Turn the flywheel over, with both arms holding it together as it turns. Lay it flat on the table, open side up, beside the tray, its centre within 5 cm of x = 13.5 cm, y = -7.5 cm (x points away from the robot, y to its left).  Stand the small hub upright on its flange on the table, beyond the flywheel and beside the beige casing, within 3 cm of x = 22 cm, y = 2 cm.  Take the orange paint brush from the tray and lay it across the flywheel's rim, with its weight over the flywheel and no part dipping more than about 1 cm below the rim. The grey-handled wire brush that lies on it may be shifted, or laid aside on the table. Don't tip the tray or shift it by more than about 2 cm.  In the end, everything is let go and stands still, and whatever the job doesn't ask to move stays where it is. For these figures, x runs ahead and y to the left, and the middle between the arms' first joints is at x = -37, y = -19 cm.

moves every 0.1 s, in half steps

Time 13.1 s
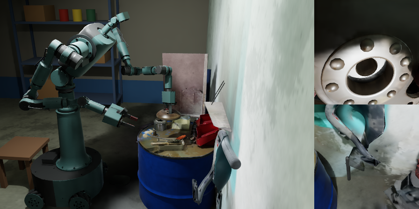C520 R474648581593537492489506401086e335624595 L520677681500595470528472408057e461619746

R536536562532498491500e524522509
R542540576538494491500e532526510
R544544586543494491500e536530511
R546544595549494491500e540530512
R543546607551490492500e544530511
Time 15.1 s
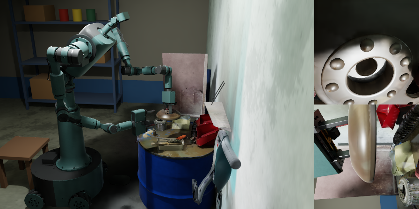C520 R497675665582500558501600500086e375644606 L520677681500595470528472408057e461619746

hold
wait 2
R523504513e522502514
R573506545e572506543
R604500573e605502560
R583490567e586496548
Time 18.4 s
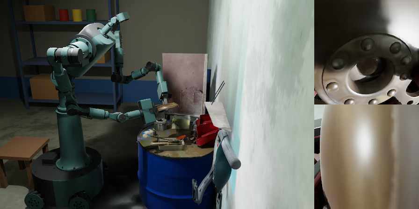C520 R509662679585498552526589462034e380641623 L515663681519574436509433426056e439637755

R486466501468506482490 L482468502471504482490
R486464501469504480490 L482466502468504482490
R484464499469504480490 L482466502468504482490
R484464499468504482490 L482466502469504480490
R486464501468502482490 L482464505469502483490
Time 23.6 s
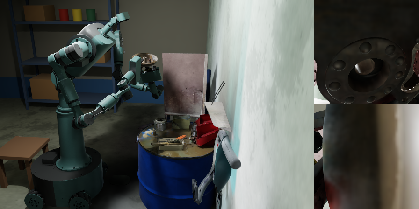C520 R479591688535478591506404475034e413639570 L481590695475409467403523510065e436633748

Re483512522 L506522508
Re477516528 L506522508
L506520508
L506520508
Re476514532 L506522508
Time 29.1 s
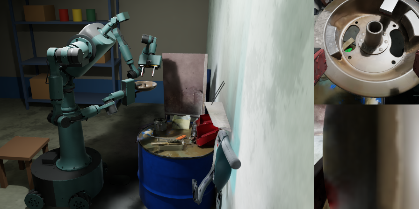C520 R475632689563499578500400499034e380644580 L485618707484570431402499522065e466629782

R503506500499502501490 L497504494
R501504501e484502518 L498502496e489506471
R500506500 L497502497501498499500e486506465
R500508500497502500490 L496504496504498498500
R501508501 L496504496
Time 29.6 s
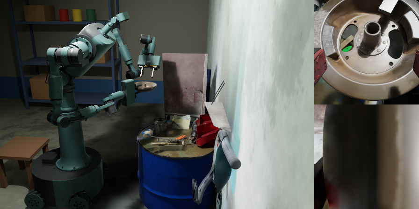C520 R475633689564500577500400500034e379644581 L484619706485572433402499521065e464630777

R501506501 L496504496503498500500
R501506501 L496504496504498498500e486504471
R500506500499502501490 L496504496e484506464
R500506500 L497504494501498499500
R501506501 L497502497
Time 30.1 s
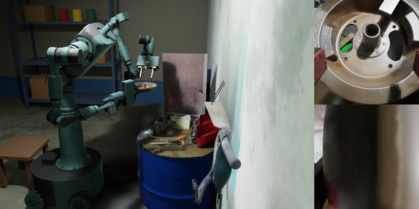C520 R475634689564500577500400501034e378644582 L483620705487574434402500519065e462631773

R501504501
hold
hold
hold
hold
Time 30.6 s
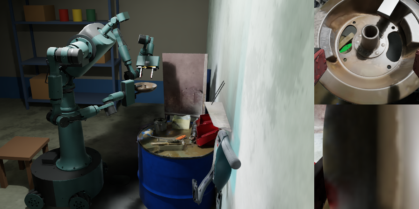C520 R475634689565501576500400501034e378644582 L483620705487574434402500519065e462631773

hold
hold
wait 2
Re491500510 L499518483e489508498
Re491500510 L493556448500498503500e463526493
L482584427e441538490
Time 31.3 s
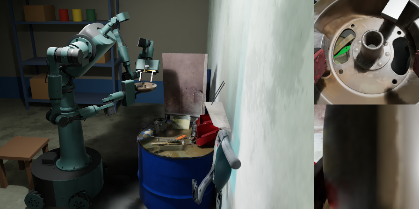C520 R475634689565501576500400501034e377644583 L482628697488574434402499518065e458633772

L482572443500498500500e447532493
L490532478e476514497
L497506494
hold
hold
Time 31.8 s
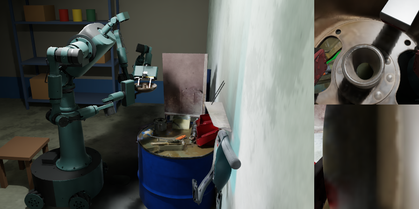C520 R475634689565501576500400501034e377644584 L480635692487575435402499518065e452637771

hold
Re487500515 L500500500500500500460
Re487500515 L500500500500500500460
L500500500500500500460
L500500500500500500469
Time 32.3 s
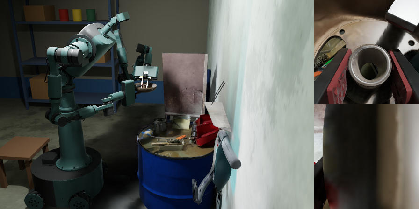C520 R475634689564501576500400501034e375644585 L480635692488575434401499517025e452637771

L500500500500500500477
L500500500500500500477
L500500500500500500477
hold
hold
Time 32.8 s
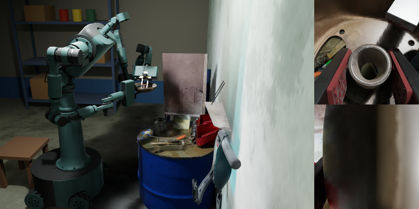C520 R475634689565501576500400501034e375644586 L480635692488574434401500517025e452637771

hold
hold
R500500500499500501540e485500519
R500500500499500501540e485500519
R500500500500500500540
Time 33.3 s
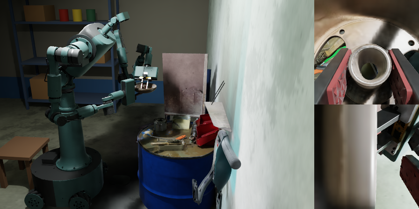C520 R476632689565500576500400500070e374644588 L480636693488576436401498517025e452637771

R500504500500500500525
R499504501497500500507
Re487498515
hold
hold
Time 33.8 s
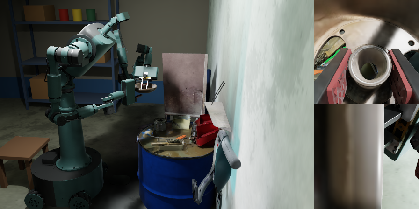C520 R476633689565500576500400501085e373644588 L480636693488575435401499517025e452637771

hold
hold
hold
hold
hold
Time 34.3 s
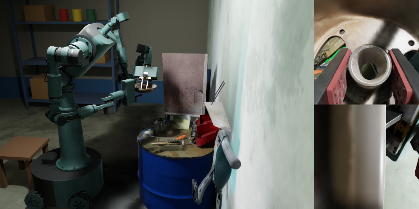C520 R476633689565501576500400501085e374643586 L480636693488575435401499517025e452637771

R495500493e507498477
R482500475500500497500e506494446
R463500458495500493500e497484417
R446500440497502497500e491470394
R434494430496500496500e488456379
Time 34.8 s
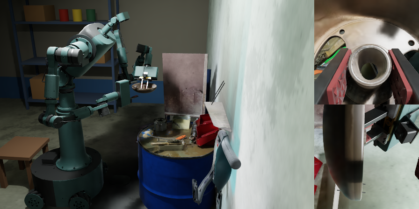C520 R467631678566499575496400502085e374638568 L480636693488575435401499517025e452637771

R427490426e492442374
R427488429500500503500e496432380
R433488437503500506500e496430400
R449488449502498504500e498440425
R470494467e499462456
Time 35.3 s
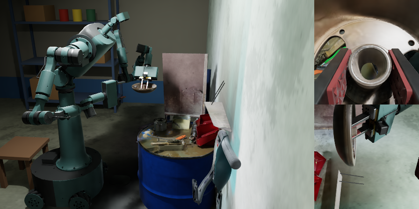C520 R451627663565499576499400500085e373624543 L480636693488575435401499517025e452637771

R489500488e499484483
hold
hold
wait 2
L506502497e500500500
L516512488499496501490e499500501
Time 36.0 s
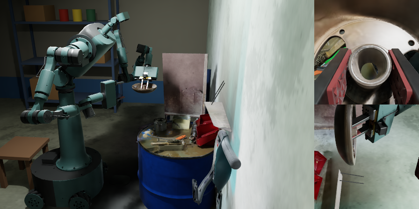C520 R450627662565500576499400501085e373622541 L481636692488575435401499517025e452637771

L533528476496492504490e496502504
L549544469495488506490e496502504
L566560468495484506490e496502507
L579576469495482506490e497502506
L589592476496478504490e497502506
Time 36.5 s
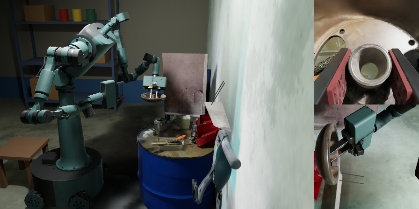C520 R450627662565500576499400501085e373622541 L498652684494571430400495503025e451638772

L593608487497476503490e495504506
L594622501497474503490e493504507
L590632517499472501490e495504509
L581638533503472500490e493504507
L569640546504474498490e495502506
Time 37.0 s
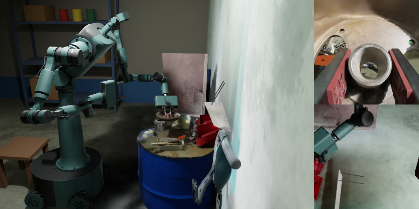C520 R450627662565500576499400501085e373622541 L522688688511571430403494478025e449639774

L554634554506476497490e495504506
L538624559508478497490e495502506
L527608560508482497490e496502504
L515588552507486498490e497502503
L508562539506490500490e499500504
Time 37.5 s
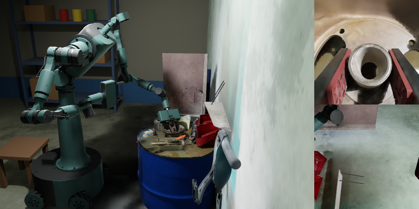C520 R450627662565500576499400501085e373622541 L530717702525575438408498461025e448639776

L503534524504494498490e499500501
L503512508e499500501
hold
hold
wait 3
L499504501
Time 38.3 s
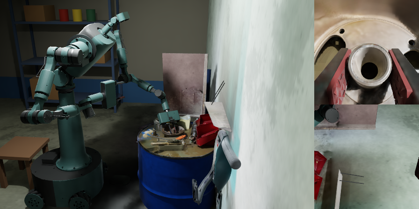C520 R450627662565500576499400501085e373622541 L530720704526575440409500460025e448639776

L500508500
L500510500
L500508500
L501506499
L501506499
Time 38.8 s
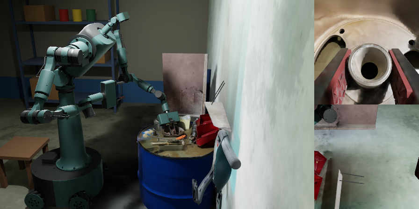C520 R450627662565500576499400501085e373622541 L530723705526575440409500459025e449639776

L500506500
hold
L499504501
L497504503
L497504503
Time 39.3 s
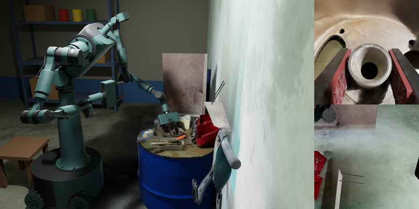C520 R450627662565500576499400501085e373622541 L530724705526575440409500459025e449639776

L497506503
L497506503
L496506504
L496506504
L497504503
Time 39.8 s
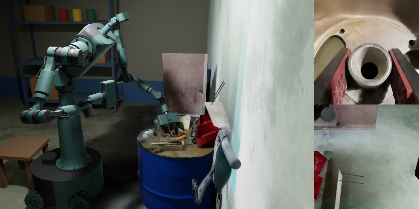C520 R450627662565500576499400501085e373622541 L529725706527575440409500459025e449639776

hold
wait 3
L497502503
L497504503
L496506504
L496506504
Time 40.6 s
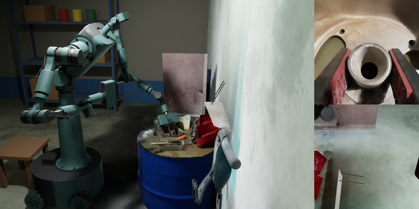C520 R450627662565500576499400501085e373622541 L529725706527575439409500459025e448639776

L496504502
hold
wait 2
L499502501499500501521
L500502500499500501521
L499500499500500500514
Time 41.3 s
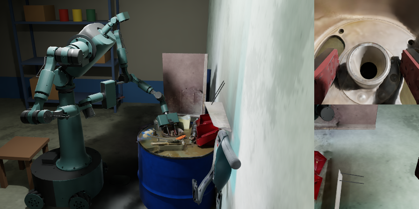C520 R450627662565500576499400501085e373622541 L529725706527574439409500459045e448639777

hold
hold
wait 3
L499488501
L499478501501502501500
L485462505504508501500
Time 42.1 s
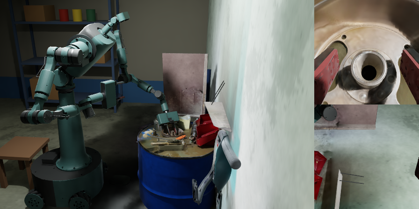C520 R450627662565500576499400501085e373622541 L529721706526575439408500461045e447640778

L472446507507512501500
L461450510510518501500
L453456514513522501500
L474476508507512501500
L494496503
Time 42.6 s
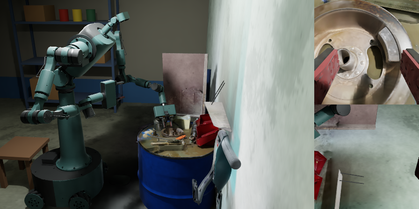C520 R450627662565500576499400501085e373622541 L520710707517579442403502474045e442643782

hold
hold
hold
L487498502504506501500e500500503
L454498507513522501500e498502511
L420498517521540503500e495504520
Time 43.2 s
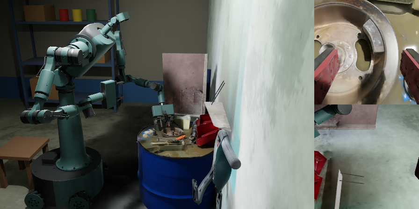C520 R450627662565500576499400501085e373622541 L513710709510583446401502485045e442643784

L402498527526546504500e497504524
L410496531524540503500e494504524
L439498526517528502500e495502514
L476498511507510501500e499500504
L497500500
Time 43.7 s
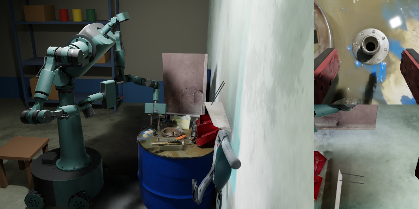C520 R450627662565500576499400501085e373622541 L497709714495591458401500511045e441644787

hold
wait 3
L501518493e503500494
L499556477e503498479
L496580469e505496467
L493566478e504496471
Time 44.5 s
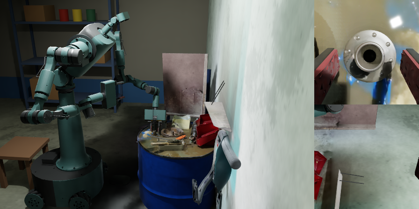C520 R450627662565500576499400501085e373622541 L496722710495591459401499511045e441643784

L498526490e502498489
L500504497
hold
hold
hold
L500500500500500500460
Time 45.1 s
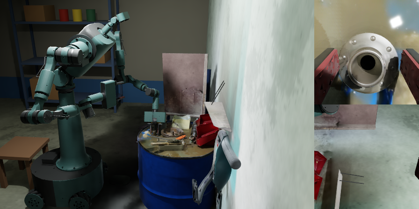C520 R450627662565500576499400501085e373622541 L496724709495591458401500511037e442643782

L500500500500500500460
L500500500500500500471
L500500500500500500478
L500500500500500500478
L500500500500500500478
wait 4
L500492500
L500482500
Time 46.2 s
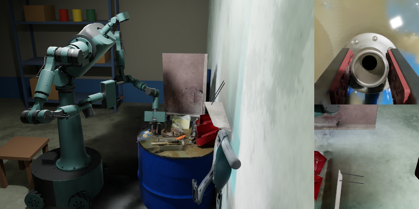C520 R450627662565500576499400501085e373622541 L496722709495591458401500511023e442643783

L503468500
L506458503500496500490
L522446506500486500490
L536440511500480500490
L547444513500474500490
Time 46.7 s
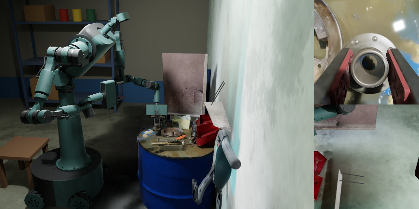C520 R450627662565500576499400501085e373622541 L502709711500591458400499499023e442643783

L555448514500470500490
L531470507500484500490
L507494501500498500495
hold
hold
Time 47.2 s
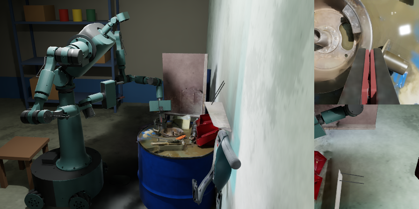C520 R450627662565500576499400501085e373622541 L508704712505591458401500488000e443643783

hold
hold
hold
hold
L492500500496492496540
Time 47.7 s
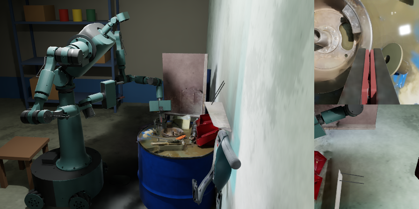C520 R450627662565500576499400501085e373622541 L508703712506590458401500487006e441643783

L482502502490484491540
L475504504485478489532
L469508507484476488514
L479506505491486492500
L480508504490484493500
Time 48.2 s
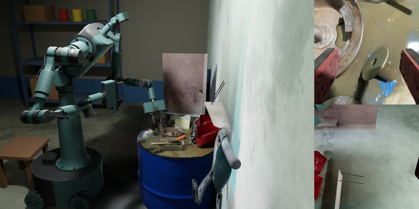C520 R450627662565500576499400501085e373622541 L503704713522584450405508470044e422648786

L479506502484476488500
L473510506482472487500
L471512506484472488500
L475512504484474488500
L476514503482474487500
